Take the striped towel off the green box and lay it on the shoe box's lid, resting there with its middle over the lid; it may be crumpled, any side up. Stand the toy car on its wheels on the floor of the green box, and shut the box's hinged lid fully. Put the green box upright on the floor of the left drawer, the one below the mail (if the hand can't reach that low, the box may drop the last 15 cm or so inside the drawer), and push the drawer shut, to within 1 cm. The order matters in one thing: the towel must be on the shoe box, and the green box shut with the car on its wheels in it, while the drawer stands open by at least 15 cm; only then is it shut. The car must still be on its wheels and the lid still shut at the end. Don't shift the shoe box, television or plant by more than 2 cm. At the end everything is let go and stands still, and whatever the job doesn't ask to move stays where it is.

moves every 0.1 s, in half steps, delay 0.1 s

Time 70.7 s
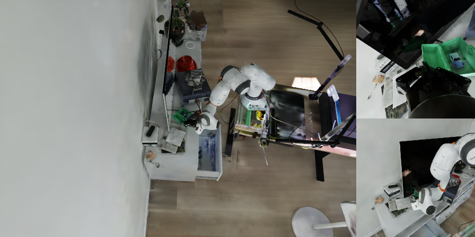C560 R506935492419548534557548567004e594794493

R527466527456516535497
R529468526458514535497
R532470524458514535497
R532472522459512538497
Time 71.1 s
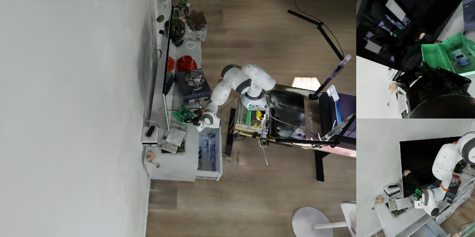C560 R507930495413537532549572549004e595793493

R532474522459512538497
R532476522461512540497
R534480522463510540497
R534482520463510542497
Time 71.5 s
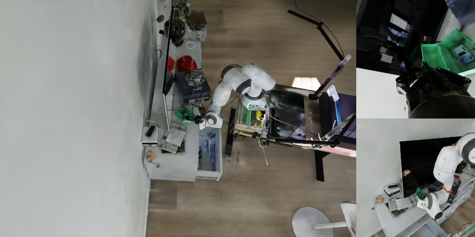C560 R509926499409525532535589530003e595794492

R536486520465510542497
R536488520465512542497
R538490522467514544497
R538492522469514545497
